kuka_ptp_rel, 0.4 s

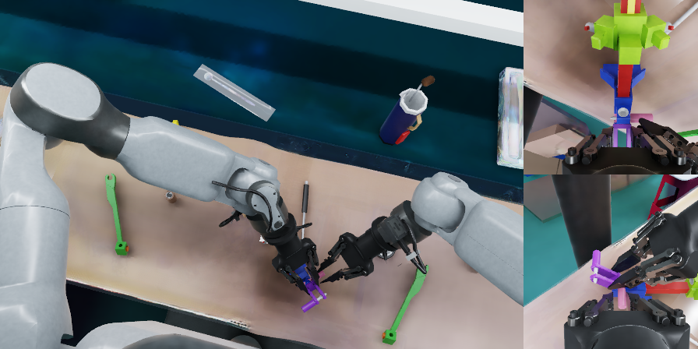R joints 23 31 -92 100 29 22 -64, 237 -133 84, -51 49 -71, 69 72 0, 20. L joints -23 -70 96 -99 137 2 -36, 209 -119 83, -47 -53 -71, 74 -67 1, 24. Camera 136 -28 1060, 28 7 -96, 24 -97 0

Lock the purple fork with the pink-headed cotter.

R: PTP_REL {A1 2.40, A2 -8.32, A3 0.28, A4 -2.06, A5 4.87, A6 1.85, A7 -2.68}
R: GRIP(21.2)
L: PTP_REL {A1 0.01, A2 -0.21, A3 -0.08, A4 0.43, A5 0.17, A6 0.30, A7 -0.50}
L: GRIP(39.3)
